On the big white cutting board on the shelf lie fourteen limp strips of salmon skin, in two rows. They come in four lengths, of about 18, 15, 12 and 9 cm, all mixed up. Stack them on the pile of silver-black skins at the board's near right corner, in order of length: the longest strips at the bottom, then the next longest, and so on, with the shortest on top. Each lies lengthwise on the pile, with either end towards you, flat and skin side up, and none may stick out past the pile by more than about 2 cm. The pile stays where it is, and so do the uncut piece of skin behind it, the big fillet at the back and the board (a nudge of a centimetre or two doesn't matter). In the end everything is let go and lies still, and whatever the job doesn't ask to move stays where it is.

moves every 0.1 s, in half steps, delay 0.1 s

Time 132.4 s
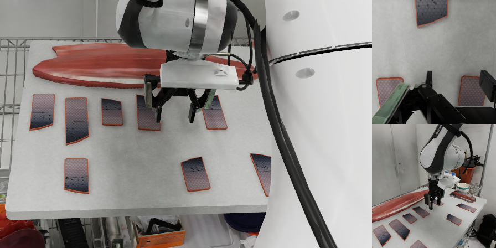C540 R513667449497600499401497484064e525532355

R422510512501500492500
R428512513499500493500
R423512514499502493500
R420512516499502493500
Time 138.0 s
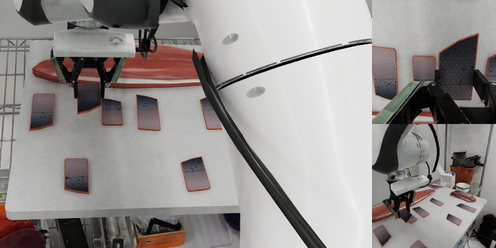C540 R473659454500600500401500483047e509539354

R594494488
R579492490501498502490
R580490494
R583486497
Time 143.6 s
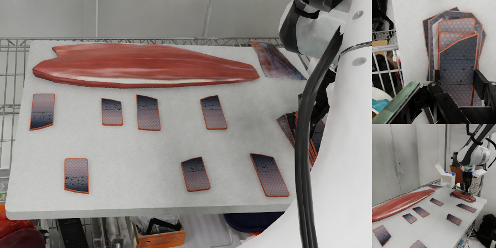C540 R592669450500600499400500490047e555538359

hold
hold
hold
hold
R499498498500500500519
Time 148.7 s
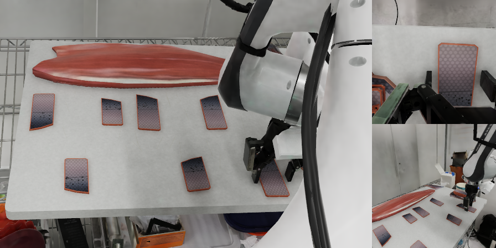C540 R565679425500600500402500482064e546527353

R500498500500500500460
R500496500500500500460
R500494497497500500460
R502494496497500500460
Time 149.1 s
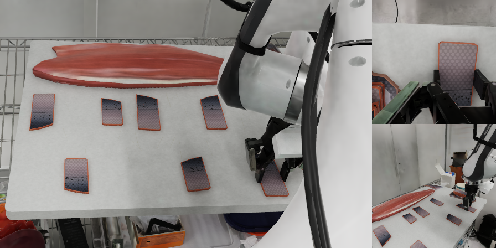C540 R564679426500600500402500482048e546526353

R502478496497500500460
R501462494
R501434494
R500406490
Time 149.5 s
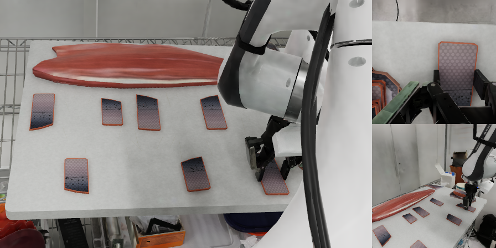C540 R565678427500600501402500482048e545526352

R514384501497502500490
R526374510497504500490
R547402523497506500490
R562434535496506501490
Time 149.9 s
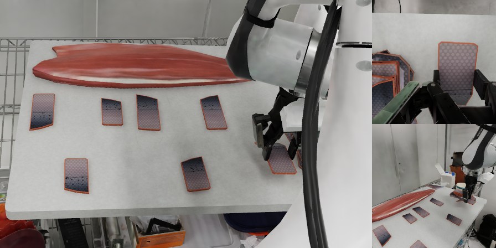C540 R567665430500600501401500484048e545520348

R562468538496504501490
R567490544
R571502553494502499490
R567508554
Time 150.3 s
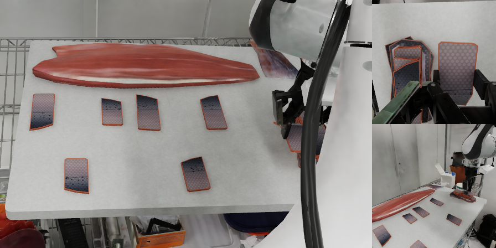C540 R575657436500600502401500488048e547520347

R571512561494500499490
R569512560
R567512557496498501490
R550510542
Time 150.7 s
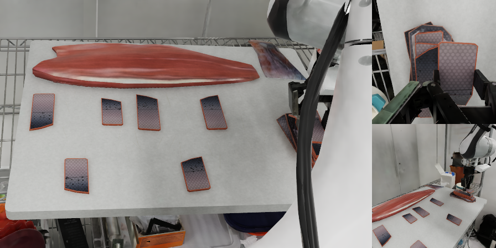C540 R584658445500600501400500490048e551526352

R537522529
R522530518
R514536511
R510534510
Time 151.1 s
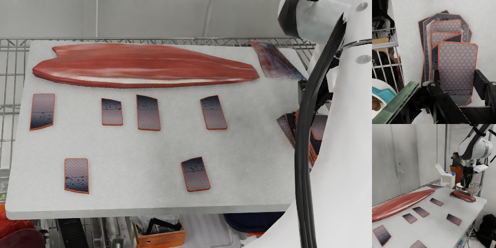C540 R589661449501600501400501491048e553531355

R509528508498498501490
R509522508
R509520508
R511518507
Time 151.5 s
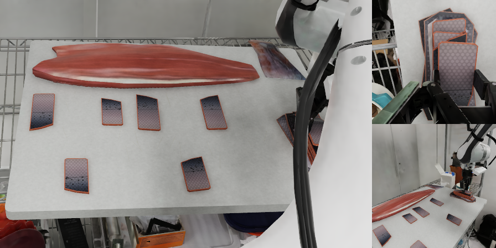C540 R590665450501600499400501490048e554535357

R512520508
R511514507
R508510506
R506504508
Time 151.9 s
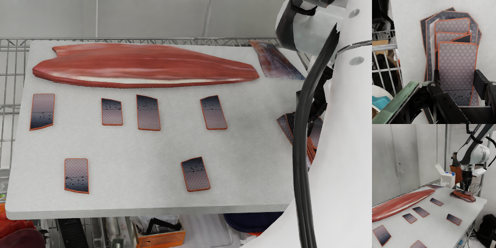C540 R591668450501600499400501491048e554537358

R505502506
R505500506
R503502503
hold
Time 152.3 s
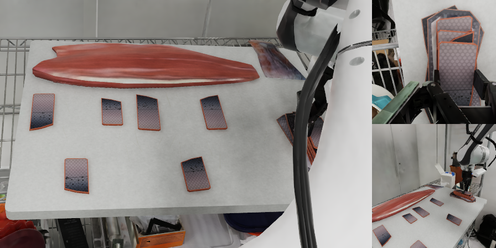C540 R591668451501600499400501491048e554537359

hold
hold
hold
hold
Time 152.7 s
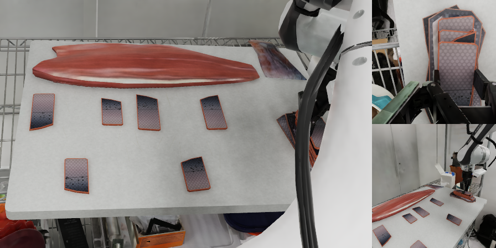C540 R591668451500600500401500490048e555538359

hold
hold
hold
R500498500500500500516
R500498500500500500516
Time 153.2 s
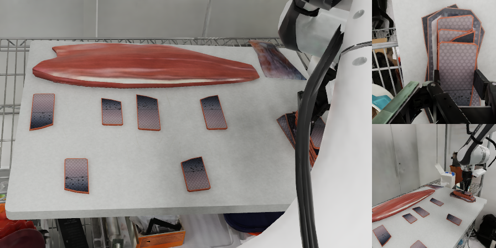C540 R591668451500600500401500490048e555538359

R500488500500500500516
R500478500500500500511
R485464504
R471450506
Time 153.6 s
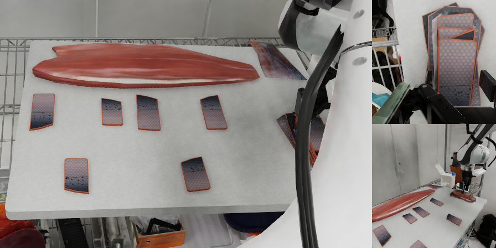C540 R591667452500600501401500490064e555537358

R442456511
R417464516496500501500
R422476509493500501500
R418488510493502501500
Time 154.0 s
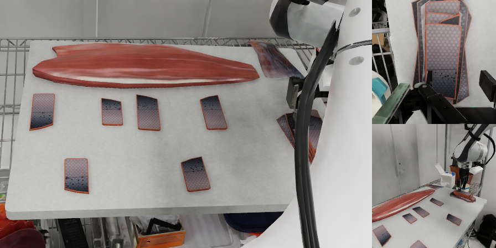C540 R584663456500600502401500488064e552536358

R419494512494502499500
R437496508494502499500
R434502510494502499500
R430508516493502498500
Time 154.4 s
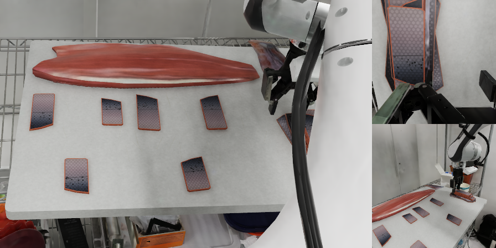C540 R572663459499600502401499486064e548536359

R442510514495504497500
R434516517495502497500
R431520520495502497500
R444518517495502497500
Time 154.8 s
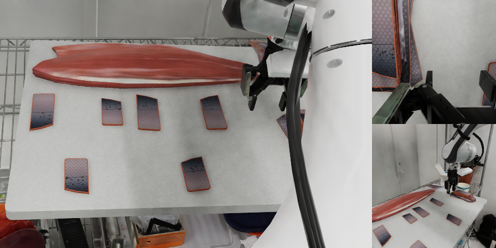C540 R561664462498600502401498486064e544538360

R438520519493502495500
R432522522493502495500
R446518519493502495500
R442522521495502494500
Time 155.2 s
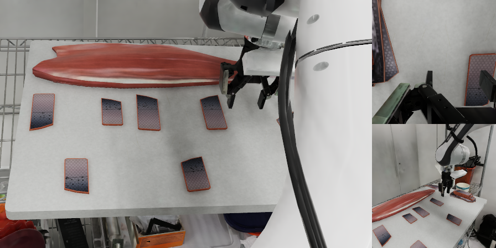C540 R551667466497600502401498485064e540542362

R448524519495502494500
R450524518495502494500
R468518511495502494500
R481524508495502494500
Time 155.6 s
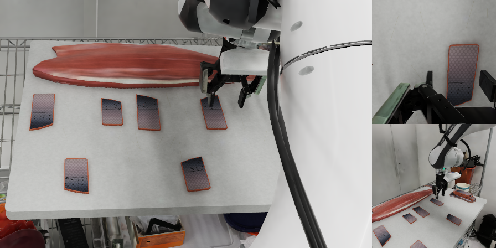C540 R541670469497600502401497485064e537546364

R493526504495502494500
R498528501493502495500
R499528498495502494500
R499524498495502494500
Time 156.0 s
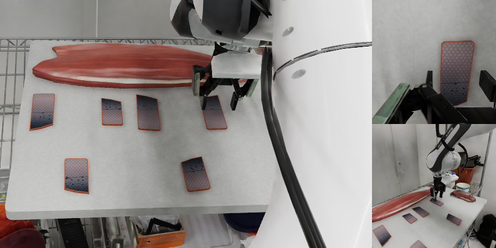C540 R539673470497600502401498484064e536550365

R499522498495504494500
R497520500495504494500
R497518500495502494500
R497516500495502494500
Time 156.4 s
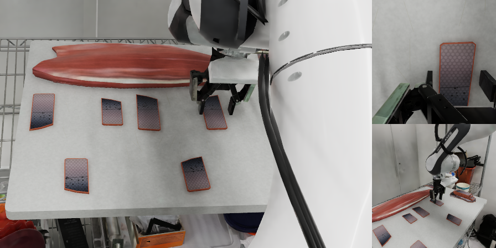C540 R538677470497600501401497485064e535553366

R499510498495502494500
R502506496495502494500
R503502495495502494500
R503500495495502494500
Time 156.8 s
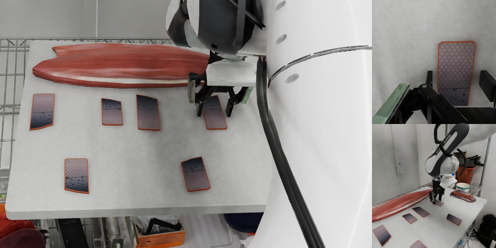C540 R537679471497600501401497484064e535554366

R503498495495502494500
R505500493495502494500
R503500495496502495500
R502500496
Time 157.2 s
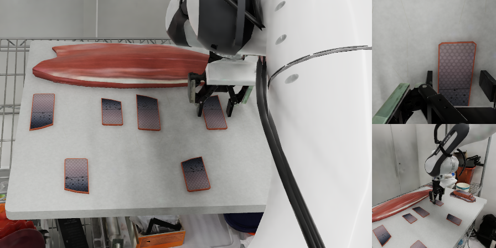C540 R538678471498600500401498485064e535555366

hold
hold
hold
hold
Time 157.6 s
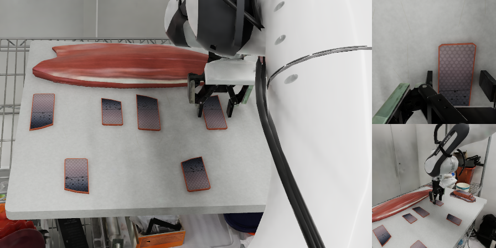C540 R538678470499600499401499486064e535555367

hold
R500502500
R500504500
R500504500502502499460
R500504500502502499460
R498502501502500499460
R500500503502500499460
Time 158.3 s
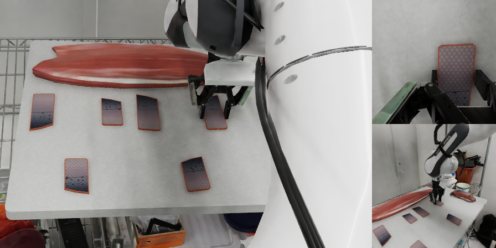C540 R538679470500600499401500486046e535555367

R501500502502500499460
R501500502502500499460
R501484502502500499460
R501468502
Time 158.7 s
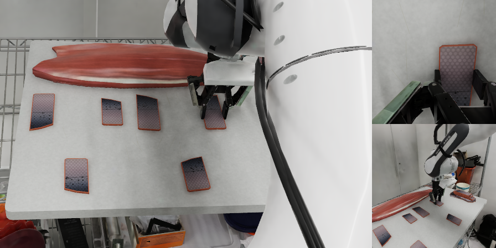C540 R537679470500600499401500486045e535555367

R512442498
R521416494
R546412478
R565418460
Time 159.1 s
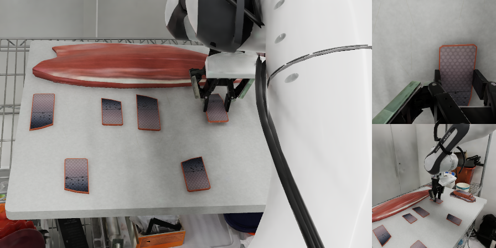C540 R539672473501600502401501486045e536552366

R563440451496500501490
R573454443495500504490
R577462440495498504490
R567468443495498504490
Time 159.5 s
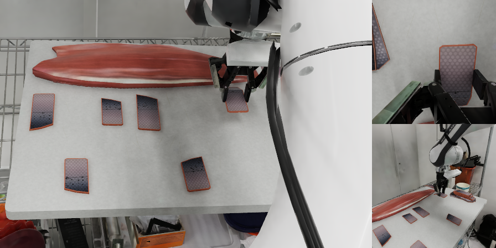C540 R549666470502600501401502489045e538546364

R571466445
R572464446
R562466449
R566468448
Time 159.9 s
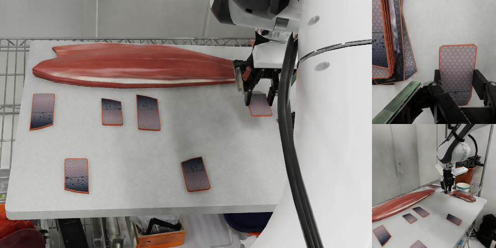C540 R561663466502600499401502489045e543541362

R571468447501498504490
R562472452
R567474453
R572476452
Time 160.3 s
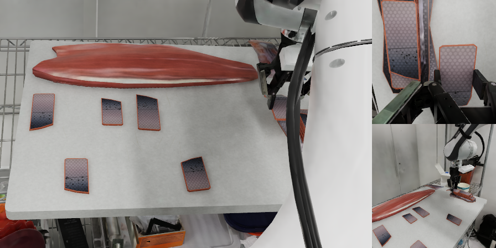C540 R572661461502600499401501490045e547538360

R560480456
R563486457
R558492458504498505490
R555494460
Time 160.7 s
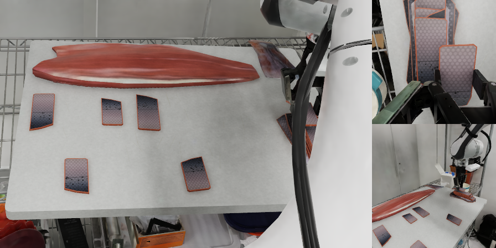C540 R584660456502600498400502490045e552536358

R537494467
R520504474
R505512481504498505490
R497518484504498505490
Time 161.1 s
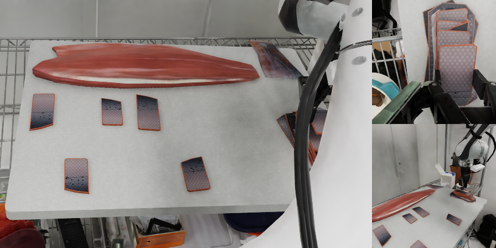C540 R591661453502600498400502491045e554536358

R496520488504498505490
R498522491504498505490
R499522493504498505490
R501520494504498505490
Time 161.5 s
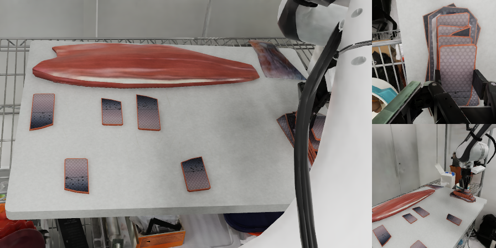C540 R591664452502600497400502491045e554537358

R502520496505498506490
R502516499505498506490
R500512500505498506490
R498506501505498506490
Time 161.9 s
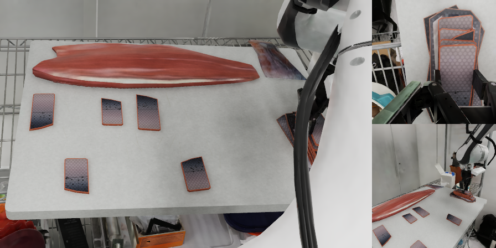C540 R592667451502600497400502491045e555538359

R495502504505498506490
R495500504505498506490
R495498504505498506490
R496500501505498506490
